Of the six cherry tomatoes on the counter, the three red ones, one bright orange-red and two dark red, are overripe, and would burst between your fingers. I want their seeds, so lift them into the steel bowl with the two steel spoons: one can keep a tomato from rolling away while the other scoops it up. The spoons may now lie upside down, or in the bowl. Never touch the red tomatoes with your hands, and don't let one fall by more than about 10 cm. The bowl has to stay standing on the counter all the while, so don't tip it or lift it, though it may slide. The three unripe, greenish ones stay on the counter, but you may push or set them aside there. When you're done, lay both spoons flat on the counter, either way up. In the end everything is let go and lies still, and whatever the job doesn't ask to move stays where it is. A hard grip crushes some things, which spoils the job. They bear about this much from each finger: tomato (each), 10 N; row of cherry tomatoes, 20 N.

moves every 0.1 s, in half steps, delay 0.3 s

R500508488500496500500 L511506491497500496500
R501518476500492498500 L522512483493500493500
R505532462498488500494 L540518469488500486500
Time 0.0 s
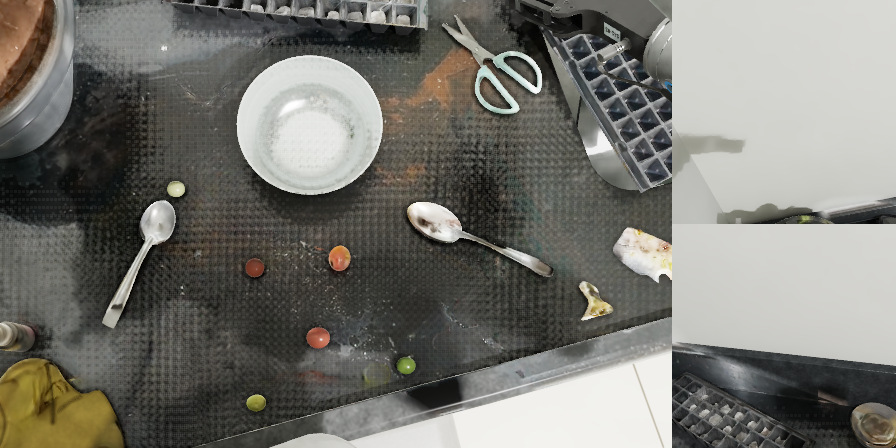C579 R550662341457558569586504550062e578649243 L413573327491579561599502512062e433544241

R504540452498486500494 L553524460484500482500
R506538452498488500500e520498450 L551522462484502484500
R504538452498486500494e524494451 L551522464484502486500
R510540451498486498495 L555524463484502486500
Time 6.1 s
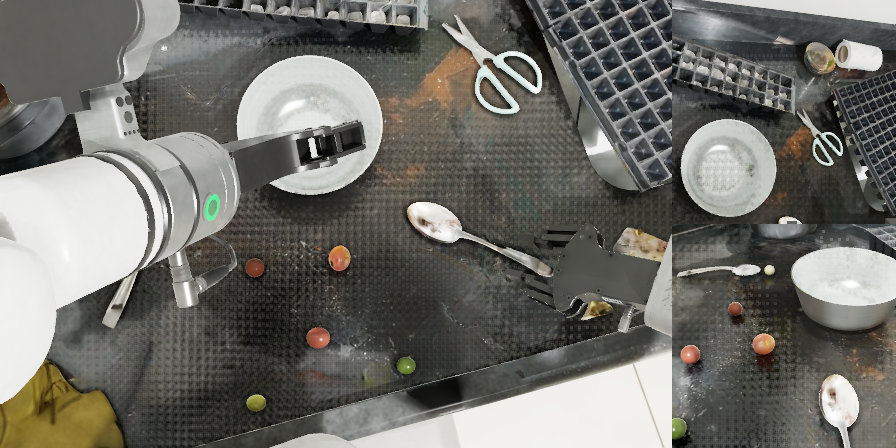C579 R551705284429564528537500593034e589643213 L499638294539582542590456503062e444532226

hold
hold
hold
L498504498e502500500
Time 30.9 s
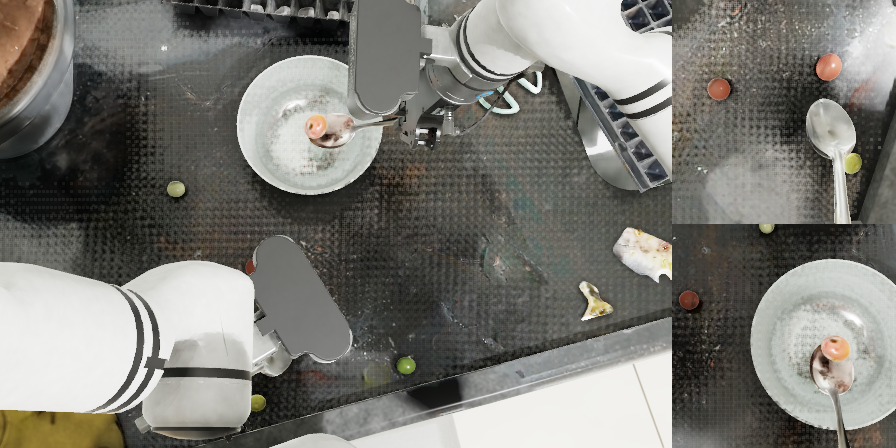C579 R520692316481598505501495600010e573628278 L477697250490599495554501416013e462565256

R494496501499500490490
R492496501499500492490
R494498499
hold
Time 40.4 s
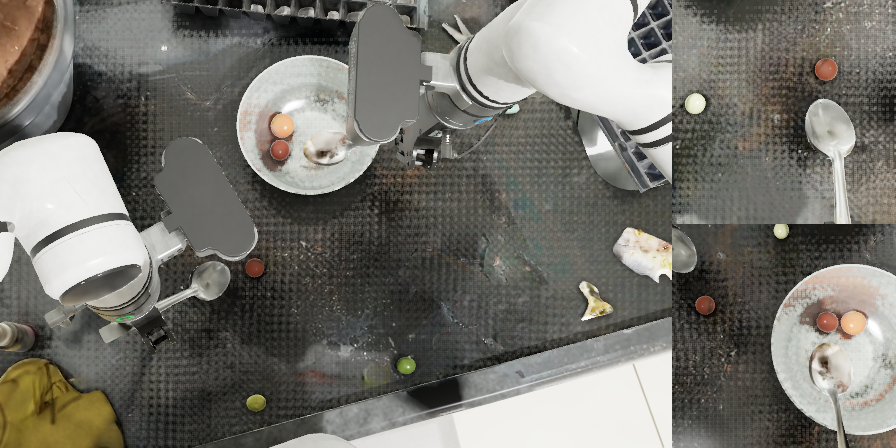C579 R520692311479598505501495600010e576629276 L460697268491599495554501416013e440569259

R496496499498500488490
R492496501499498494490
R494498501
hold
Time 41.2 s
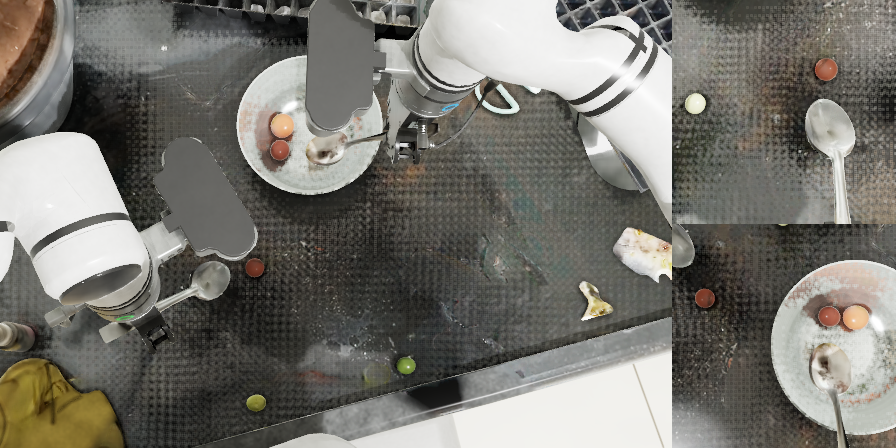C579 R518690312489599503500497600010e569625281 L460697268491599495554501416013e441569259

R507468477500486514490 L504522502510506503490
R509460465499480520490 L504524502512506503490
R509484447499478522490 L504516501508506501490
R508508437499478522490 L504506497
R504534438499480522490
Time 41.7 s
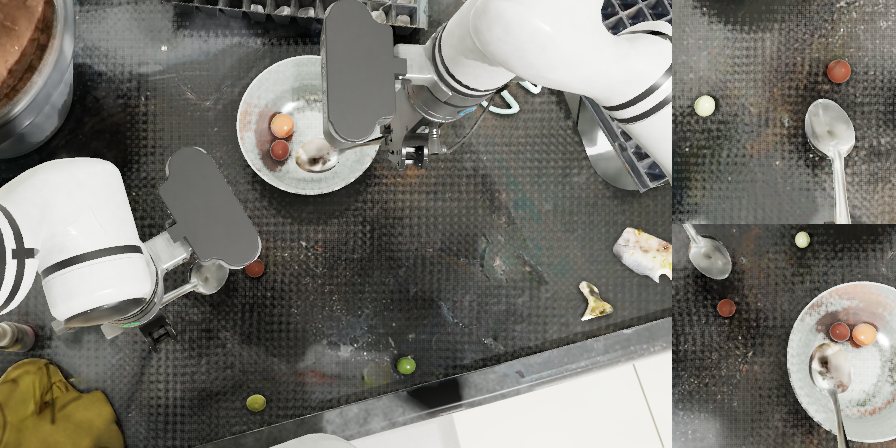C579 R517685308480598502492496600010e574626279 L459700269489599502554508416013e445569259

R500546454499484520490
R501546462498488514490
R499540474497494510490
R496534481497496508490
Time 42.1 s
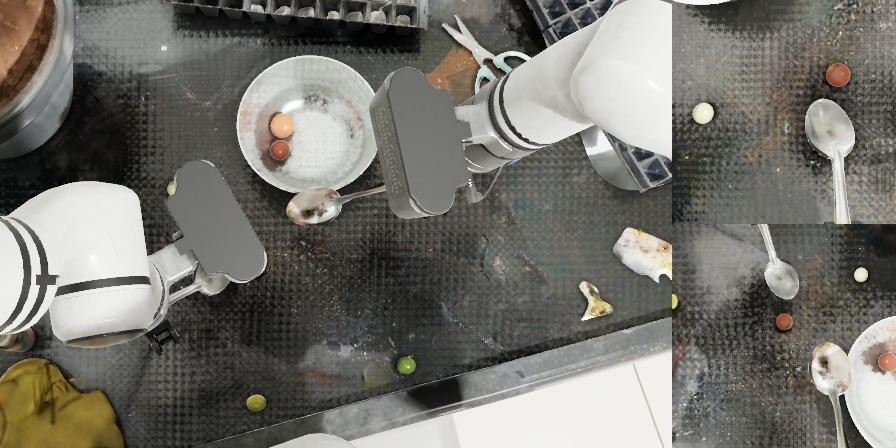C579 R518687297465594498476493597010e584632269 L460702269489599504552510415013e448569259

R498528488499496506490
R499522490
R499518492499498504490
R499516494
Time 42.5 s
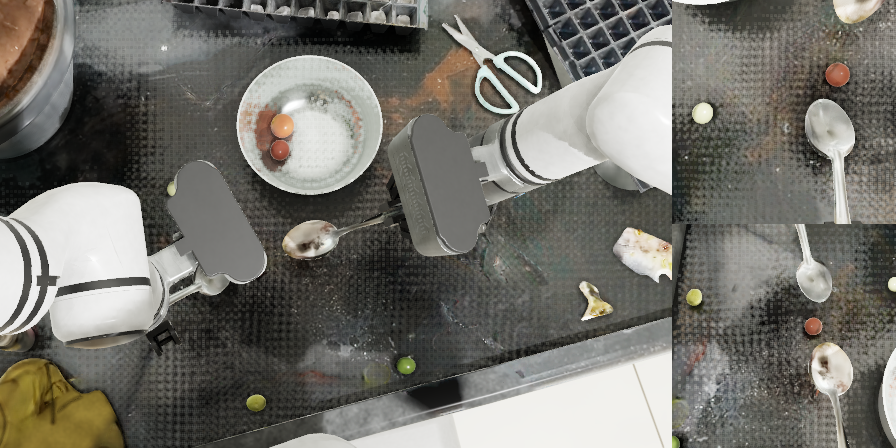C579 R517695292458591495469491595010e587637260 L460702269489599504552510415013e448569259

R499512494
R499510496
R498512498
R500514498500500502490
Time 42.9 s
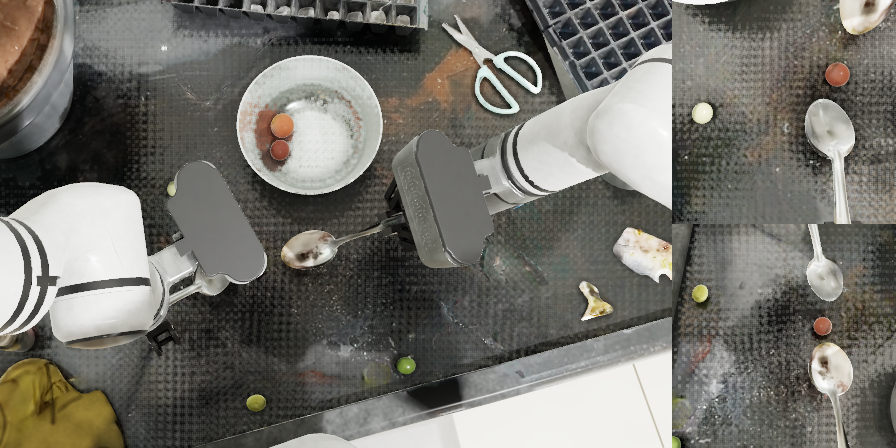C579 R517698291457590494469491595010e588638258 L460702269489599504552510415013e449569259

R500512498
R500506498
hold
hold
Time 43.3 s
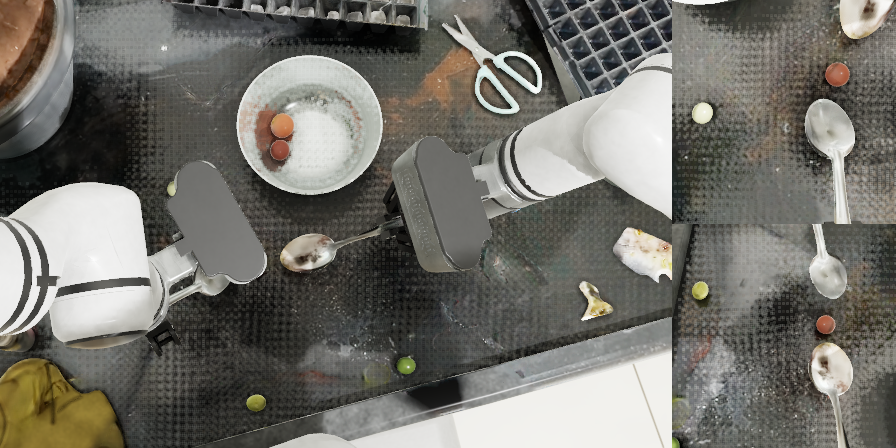C579 R517700290456590494468491594010e587639257 L460702269489599504552510415013e449569259

hold
R496510499 L502506500
R494518499 L504514501
R492522499 L506522501
R492526499500500502490 L506526499498500500490
R490520497 L508520499
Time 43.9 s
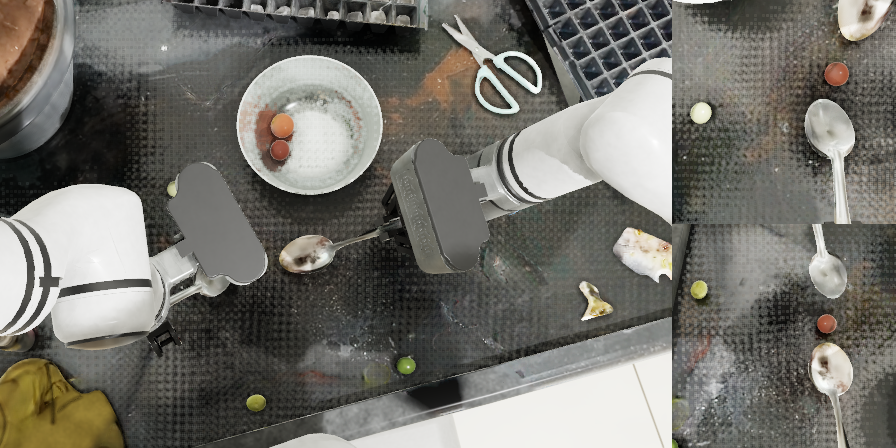C579 R517702290456590494468491594010e587639256 L460702269488599504552510415013e449570260

R490514497 L508512501
R486506498 L508506501
R486504498 L508504501
R482502498 L508502503
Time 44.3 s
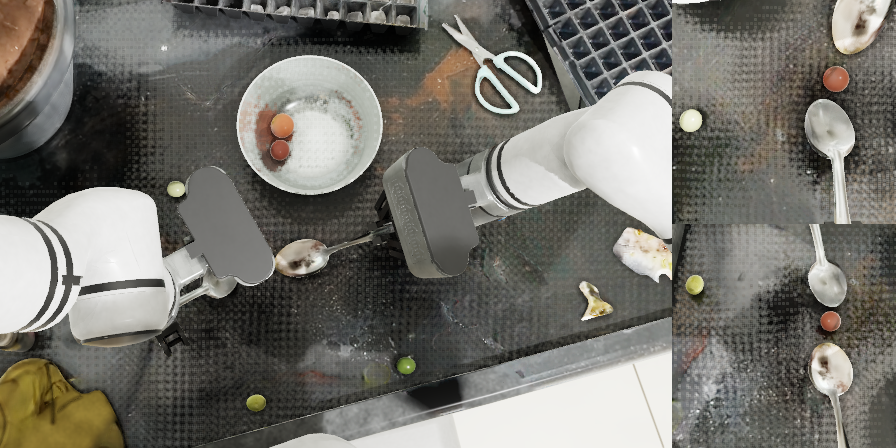C579 R515706290455589494468491594010e586641255 L461706269489599504551509415013e450573261

R482500496 L508500503
R482500496 L508498503
R484498498 L510498503
R484498498 L510498503
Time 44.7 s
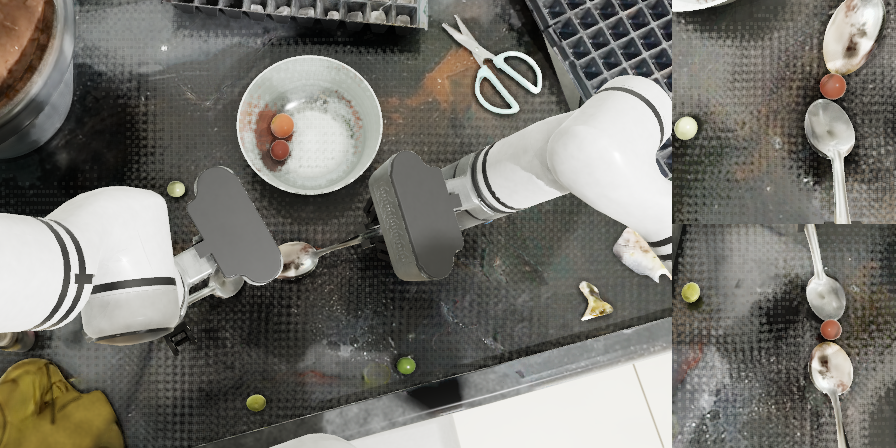C579 R512707289455589494469491595010e584642255 L463707269489599503551509415013e451574261

R484500498 L508498503
R492504499498500512490 L506492503
R500510502497500520490 L504488502
R510514501493504523490 L498482502
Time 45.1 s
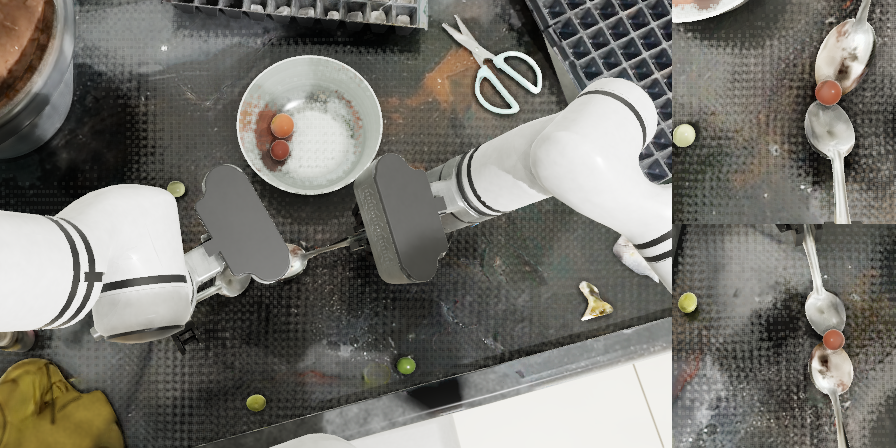C579 R509707289455589494469491595010e583643254 L465707270489599503552509415013e452574261

R512510502493502525490 L494478499
R514502502494504519490 L490474501
R512496502497504512490 L488474500
R508492501499502510490 L488478500
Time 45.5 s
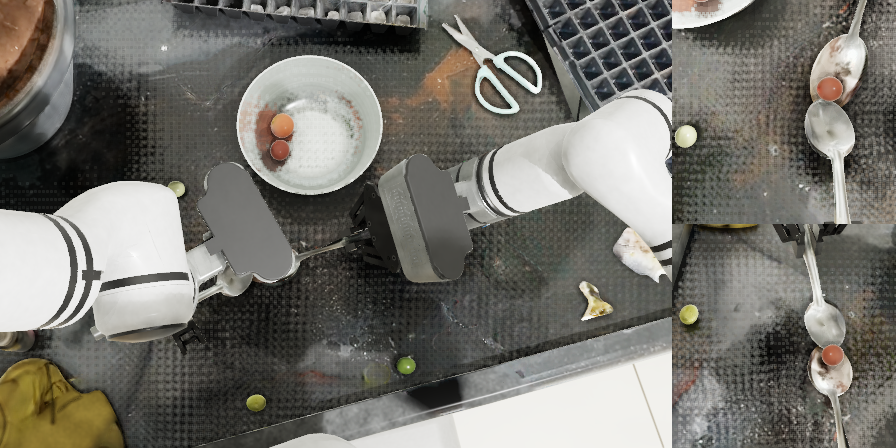C579 R509709289441580491469488594010e585643251 L465704270488599503551509415013e451572260

R506494503497502508490 L492482501
R506498503 L496490501
R504498501500500502490 L496492501
R504494501499498504490 L494490499
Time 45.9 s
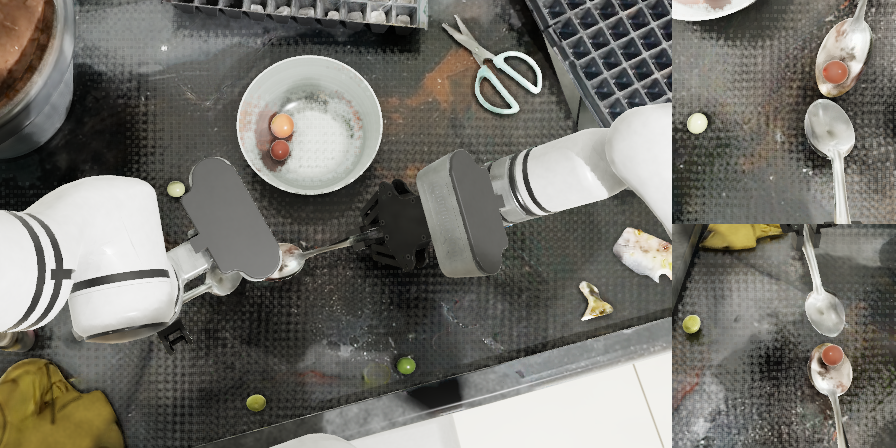C579 R510708289435575491471487595010e586643248 L463700269488599503551509415013e449569259

R504494501499500504490 L494488499
R506496501499500504490 L494488499
R504496499 L496488499
R504500499 L498492502
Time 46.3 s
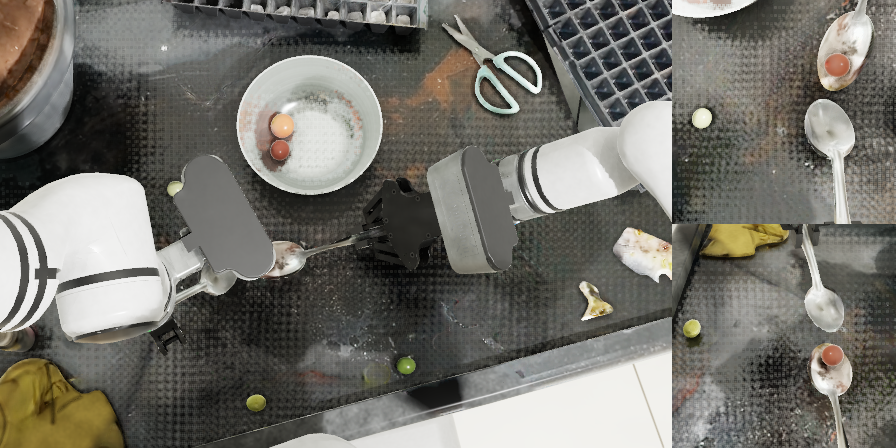C579 R511707289433574490472487595010e587643248 L462698269488599503551509415013e448567259

hold
hold
hold
R505486505498506500490 L504500502500498498490
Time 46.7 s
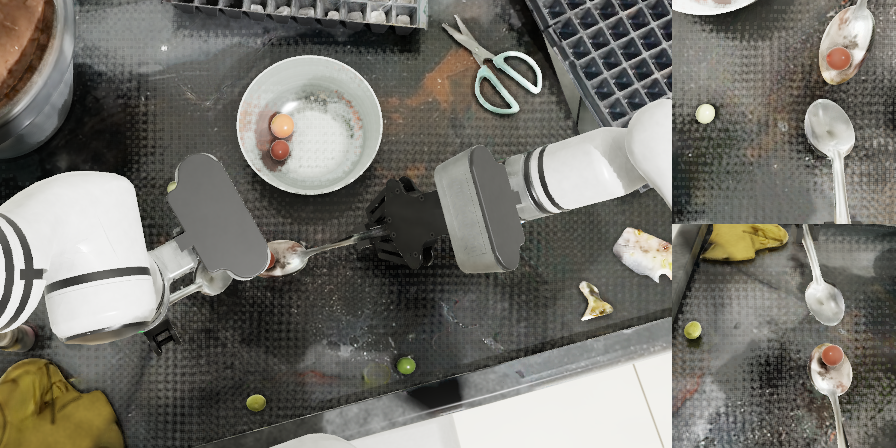C579 R511706289432573490472487595010e587643248 L461697269488599503551509415013e447566258

R509472507498510500490 L508502501501498496490
R516456518502518500490 L516506502503496492490
R523446527500526498490 L522508501503496490490
R518464518500516498490 L514504500501498494490
R522482531502516496490 L516506500501498494490
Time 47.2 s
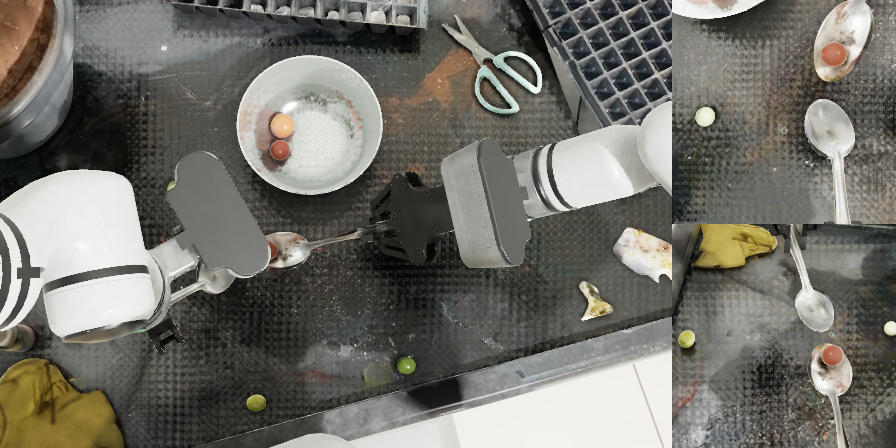C579 R512701291431572495480488597010e589642247 L463697269491600504553508416013e446566258

R532488550501526496490 L522508501503496492490
R525490543502520496490 L518506500501498494490
R523496543500520498490 L516506498501500494490
R527496558500526498490 L520508501503494490490
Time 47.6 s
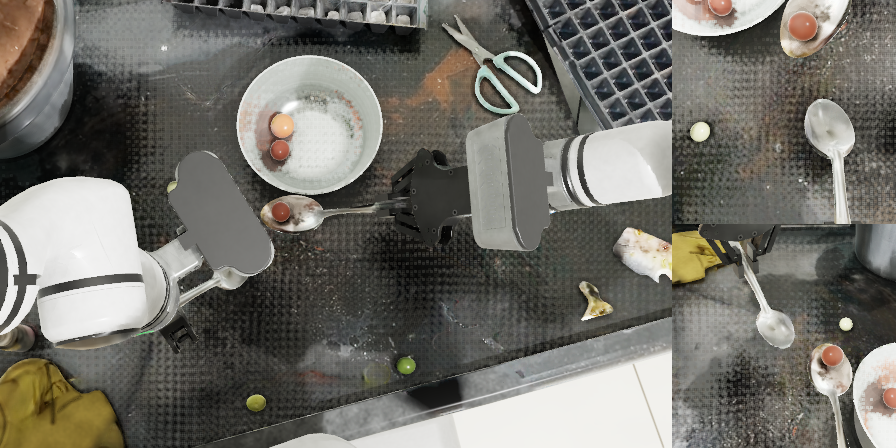C579 R517696297432573504493488599010e592641244 L466698270496600505556507417013e446566258

R526498552502522496490 L518506498501498492490
R518500547501520494490 L522506499501500492490
R518502551499522490490 L524508501503496490490
R511500538501514492490 L516506498
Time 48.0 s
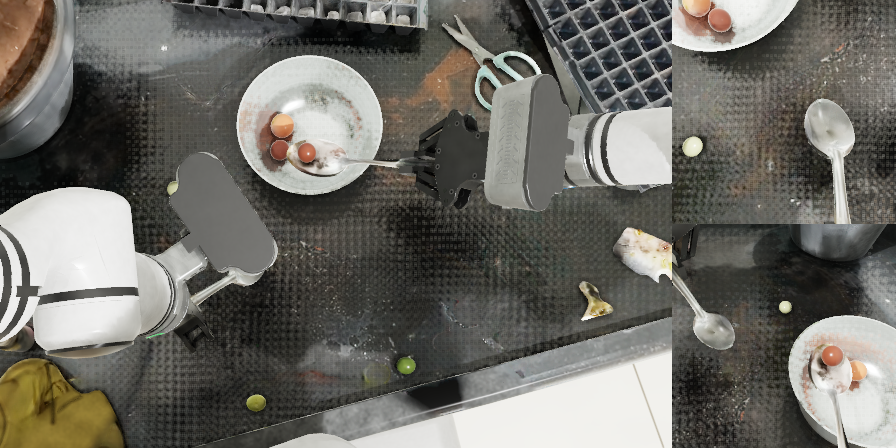C579 R522695307435575515509488599010e592641244 L469699270501600507558505419013e447566258

R497502522498506486490 L517504496501500496490
R492510515493504475490 L520506501501496494490
R484498514492498469490 L514506500
R485488510490496465490 L508502499
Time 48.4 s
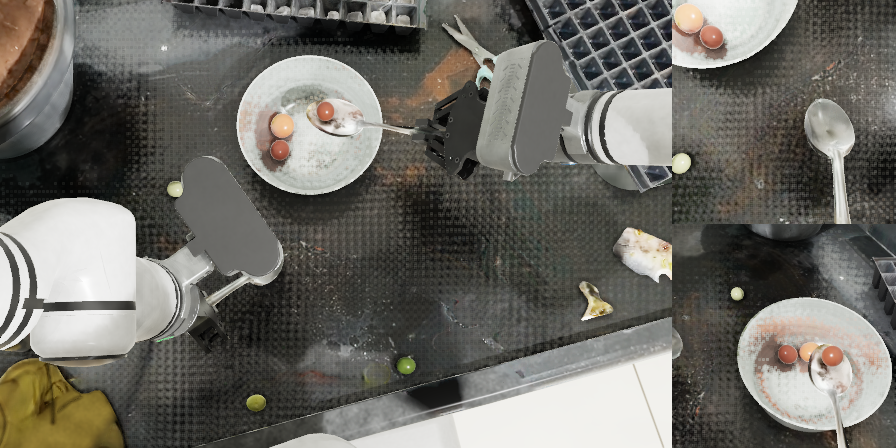C579 R525696314443579522522489597010e591640248 L473700270506599509560503420013e449567258

R484478512492496465490
R487476510494496471490
R489482509497498479490
R491486507496498481490
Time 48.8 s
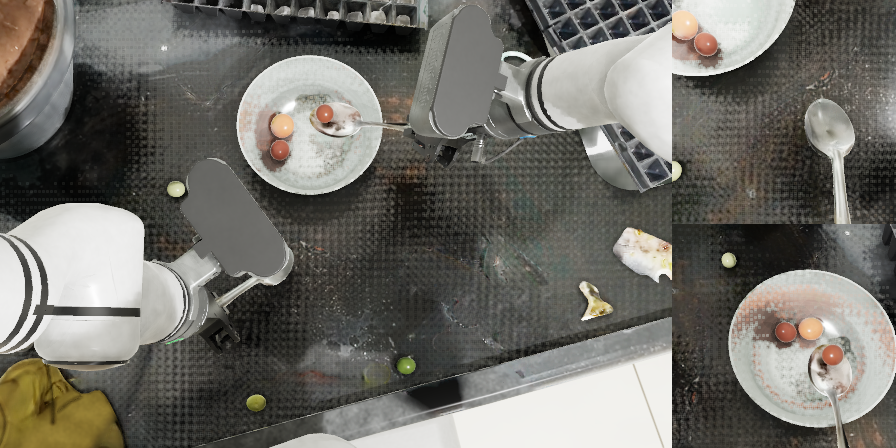C579 R523695316465593514521493598010e585635264 L476701270508599509561502421013e451567259

R491488505496498483490
R489488507496498485490
R491490505496500485490
R492492503497500490490
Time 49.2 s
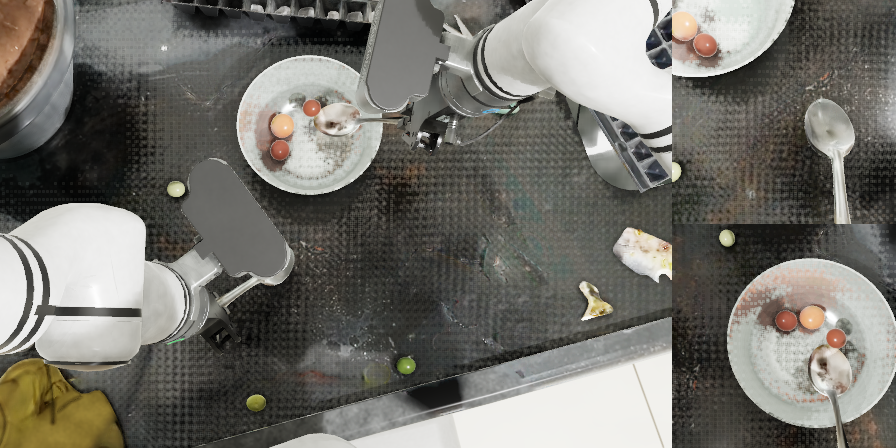C579 R521692317478597510519494598010e577630275 L476701270508599509561502421013e451567259

R490494503497498492490
R494494503497500490490
R494494503499500494490
R494498501
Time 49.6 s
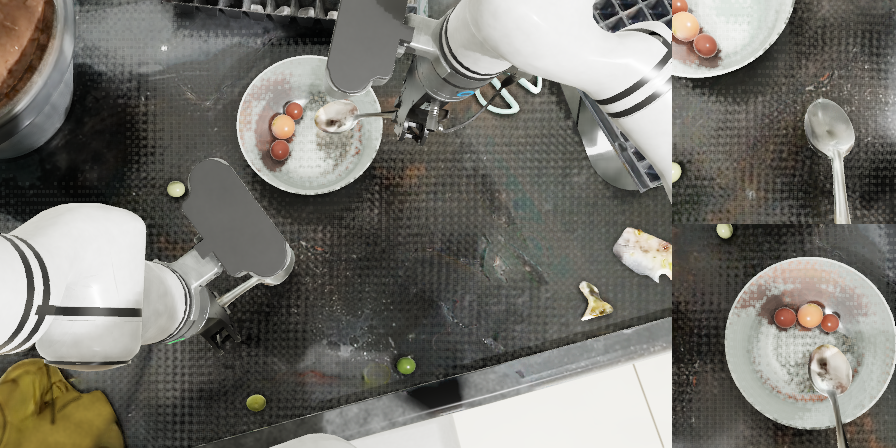C579 R520691317486599508518495598010e571626279 L476701270508599509561502421013e451567259

hold
hold
hold
hold
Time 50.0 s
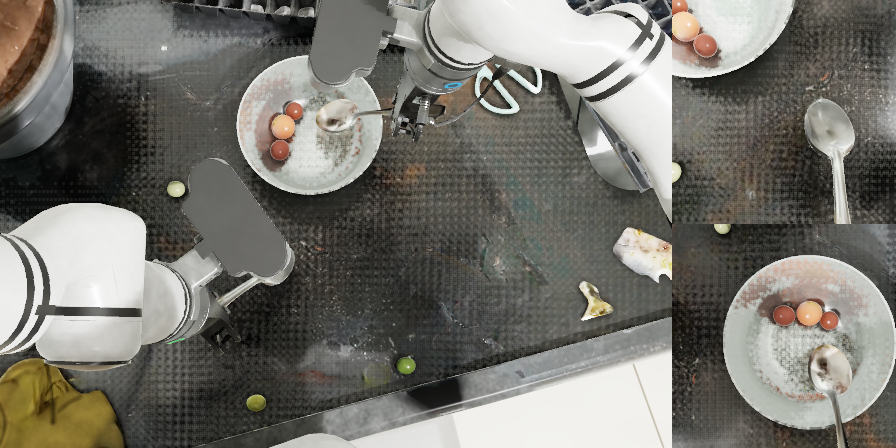C579 R520690318489599507518495598010e569625281 L476701270508599509561502421013e451567259

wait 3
R506494497501500504490 L508504503503502494490
R511488493503498508490 L516506504503504492490
R526478487504498519490 L534510500504510486490
R537472480505498527490 L550514506505510480490
R552484470506500529490 L552518507505514478490
R557494461506500531490 L547520512505508478490
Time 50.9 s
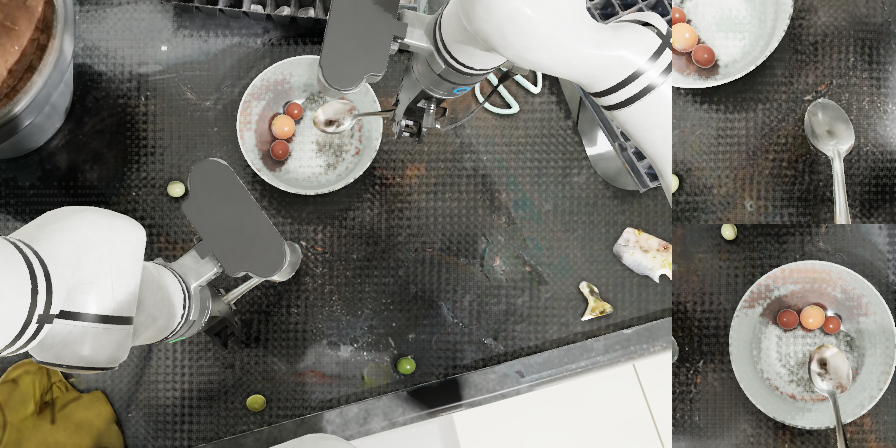C579 R520688317484598508516495599010e573626279 L478702271512599511560501420013e451568259

R560510455504500531490 L531524510504504484490
R560520455504500529490 L520526505503504490490
R540516469500502518490 L508520499
R534526470500504518490 L504520497
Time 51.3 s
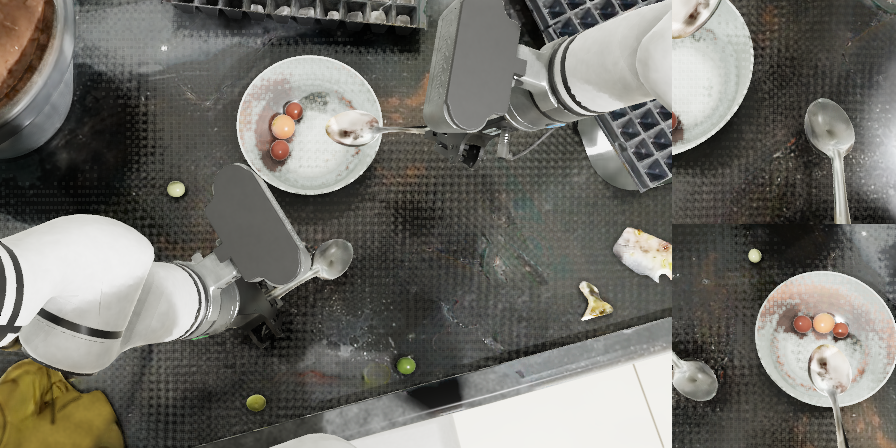C579 R529685310462592511514494599010e589632264 L490705273528595513553496415013e441577261

R534534470505500527490 L500524498
R536536468499504520490 L498520498
R530538474499504520490 L498520498
R528546473505500525490 L498524498
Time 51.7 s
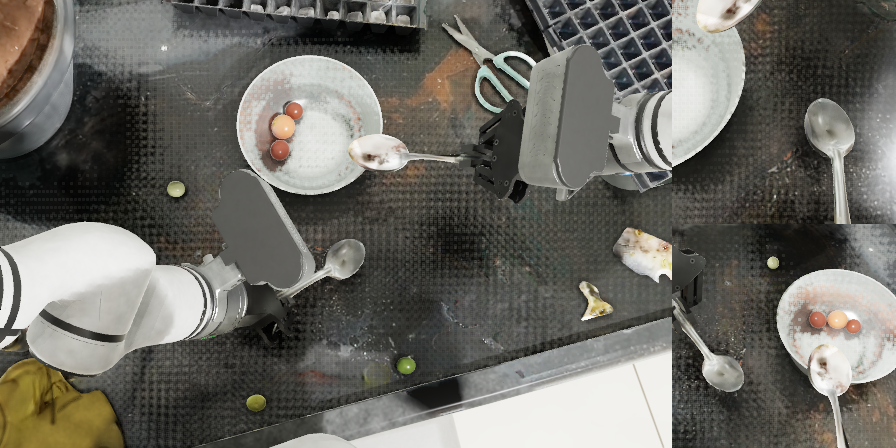C579 R537689304448584513513492599010e597636247 L492709274531594514552495414013e437584262

R529544475499504520490 L498520498
R521542480498504518490 L500516498
R516542486502502516490 L500514498
R511532489499502510490 L499510496
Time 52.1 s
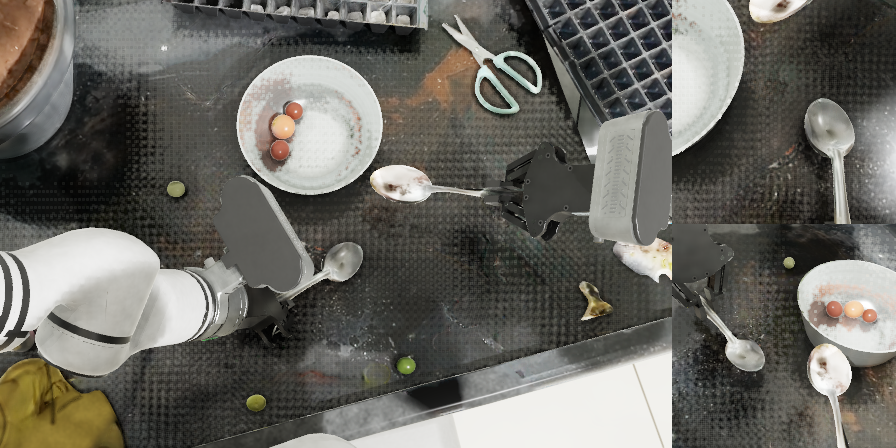C579 R544699297435574514514493599010e597639233 L492714274531594513552495415013e437589262

R504526497 L498506498
R500528502
R500526500
R498520502
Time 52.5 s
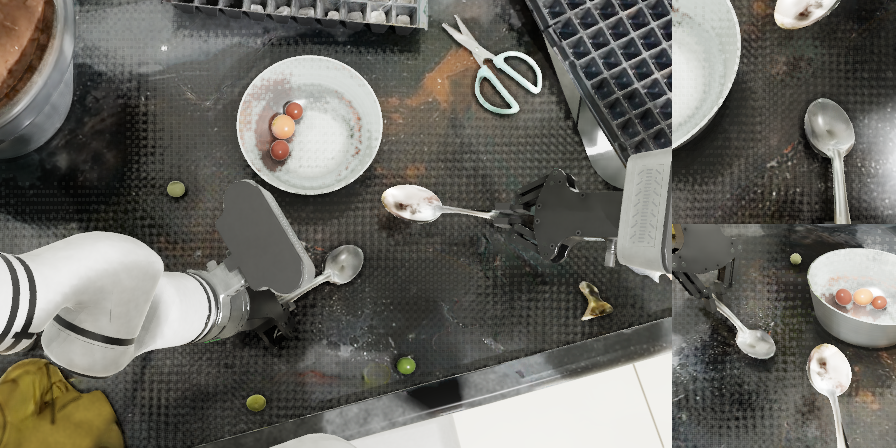C579 R546706295429569515514493599010e596641231 L492715274531594513552495415013e437591262

R500518502
R500516502
R500514502
R498512502
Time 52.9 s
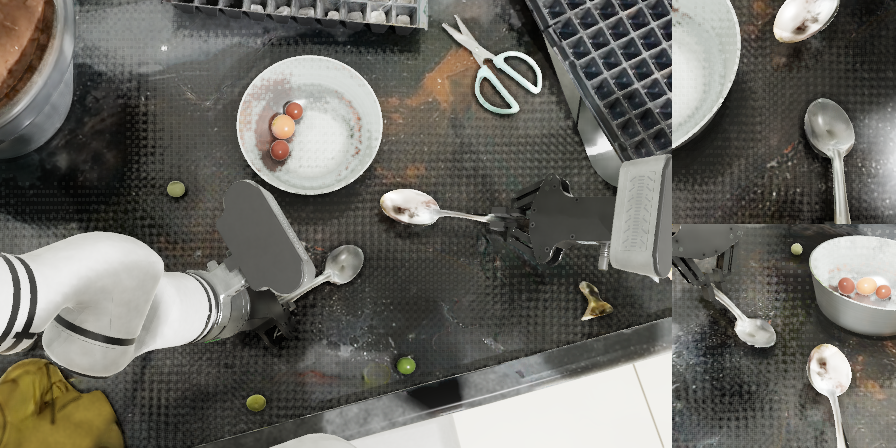C579 R546710295429569515514493599010e595642232 L492716274531594513552495414013e437591262

R500508502
R500508502
R500510502
R500508500
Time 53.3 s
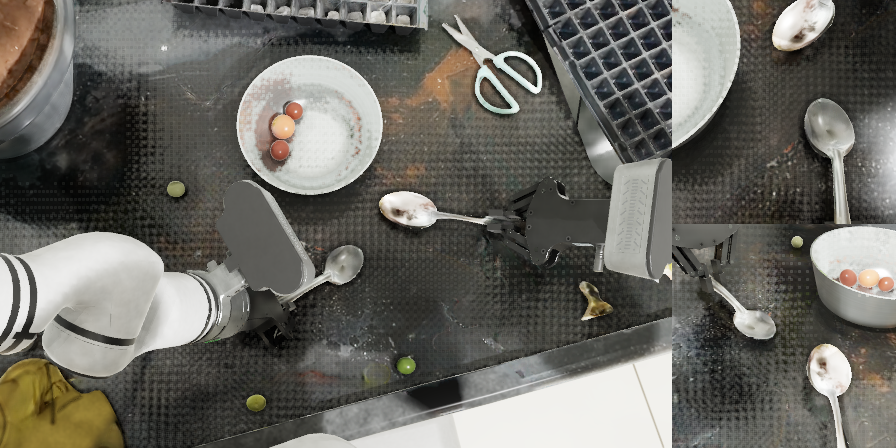C579 R546713295429569515514493599010e594642233 L492716274531594513552495414013e437591262

R500504500
hold
hold
hold
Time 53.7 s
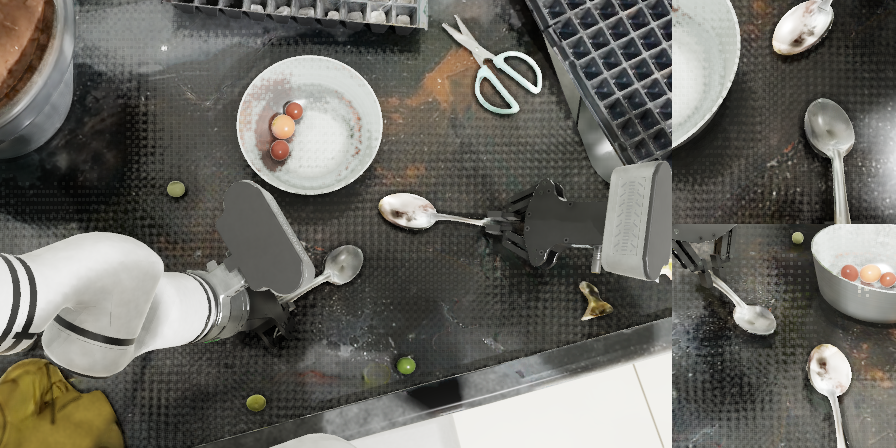C579 R546715295429569515514493599010e593642234 L492716274531594513552495414013e437591262

R500500502500502500516 L500500500500500498514
R500500502500502500516 L500500500500500498514
R500500500500500500513 L500498500500498500511
hold
hold
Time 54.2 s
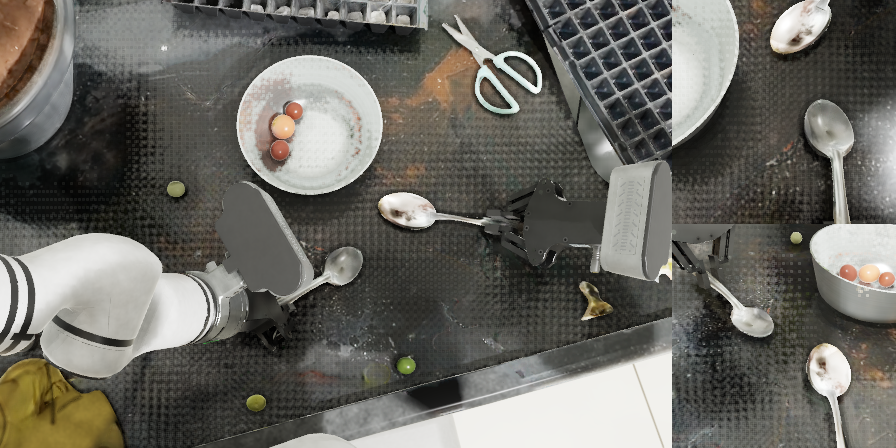C579 R546715296429569515514493599018e593643234 L492716273531594513551495414018e436591262

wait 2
R504492501 L500492500
R506484499 L500484500
R514464498 L500464502
R521450497 L500448502
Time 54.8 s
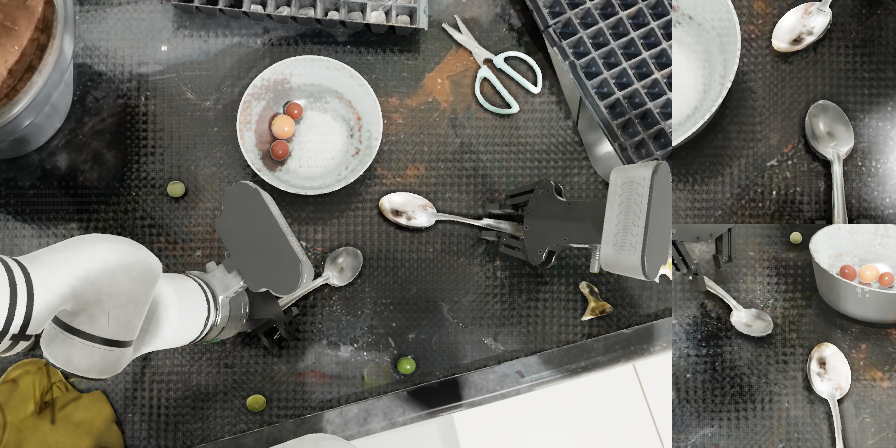C579 R546715295429569515514493599025e594642233 L492715273531594513552495415025e436590261

R525442497 L501436504
R525440493 L501432506
R525442493 L499438506
R525446495 L499444506
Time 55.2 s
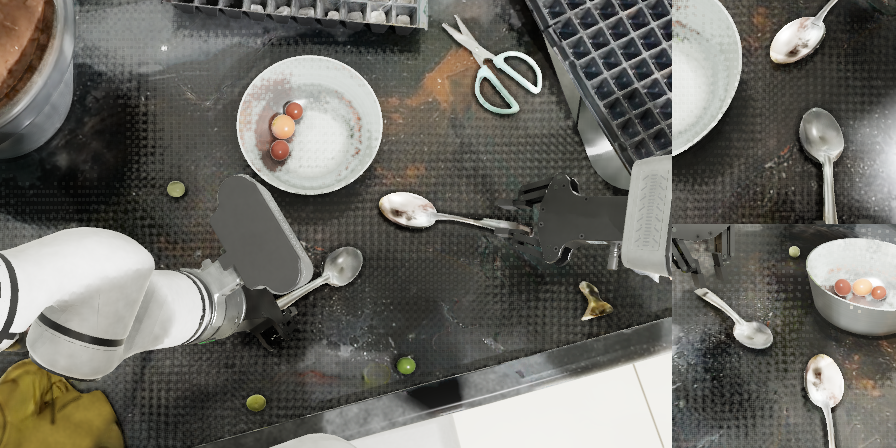C579 R549705295429569515515493599025e597640232 L492706273531594513552495415025e437581261

R519462496 L499462504e530448488
R512474498 L501478504e525466491
R506488497 L502490500
R504496501 L502496500
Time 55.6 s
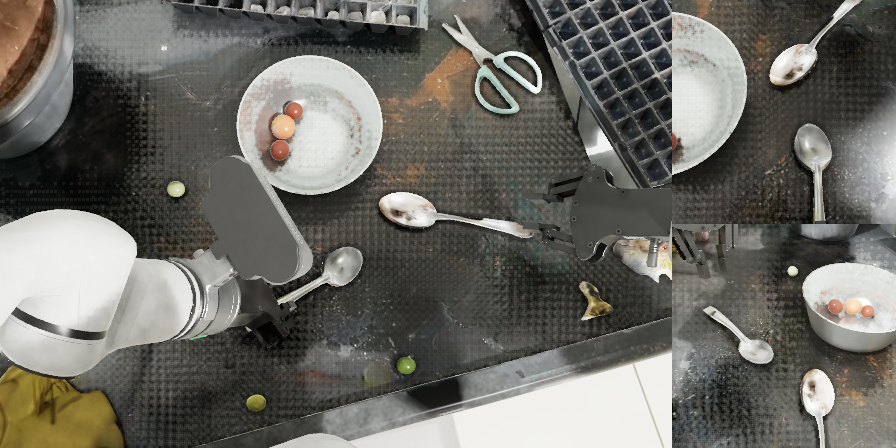C579 R553696294429569515515493599025e601637230 L491697273531594513553495415025e440570259

hold
hold
hold
hold
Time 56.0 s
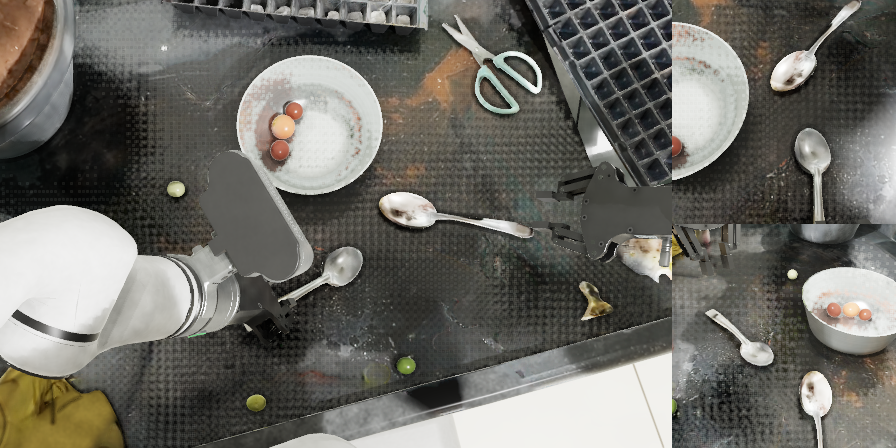C579 R554694294429569515514493599025e602636230 L492695273531594514552495415025e443567258

hold
hold
hold
hold
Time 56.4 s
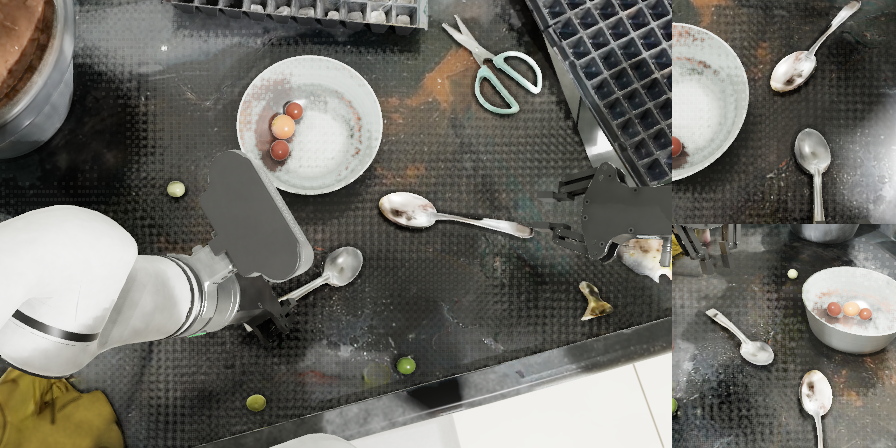C579 R554694294429569515514493599025e602636230 L492694274531594514552495415025e443566258

hold
hold
hold
hold
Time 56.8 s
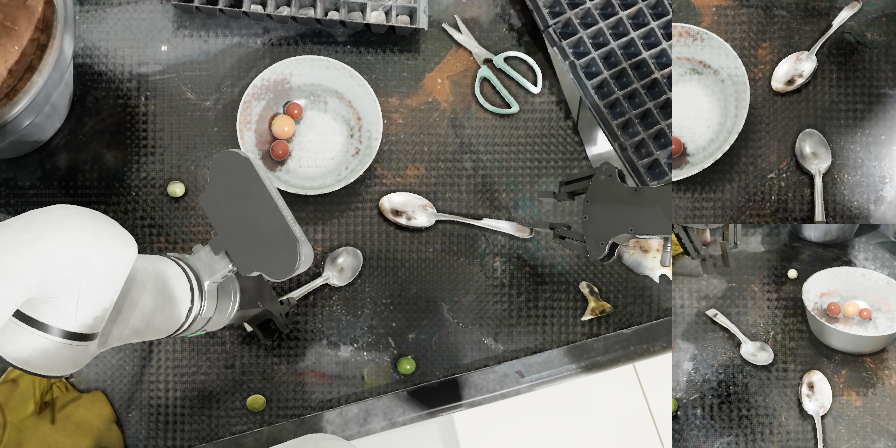C579 R554694294429569515514493599025e602636230 L492694274531594514552495415025e443566258

hold
hold
